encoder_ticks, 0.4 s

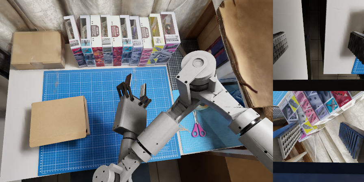R joints -14 105 -3 -100 17 133 -19, 428 -136 221, 91 -25 -34, 40 77 50, 60. L joints 43 92 -99 -107 -22 149 -29, 377 432 159, -1 -1 -100, 1 -100 1, 81. Camera 234 -42 775, 28 -16 -95, -12 -98 13
1887,3243,2016,913,2238,3566,1837,60,2535,3096,921,831,1796,3747,1719,81

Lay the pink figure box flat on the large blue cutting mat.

1866,3134,1817,838,2221,3369,1699,60,2535,3096,921,831,1796,3747,1719,81
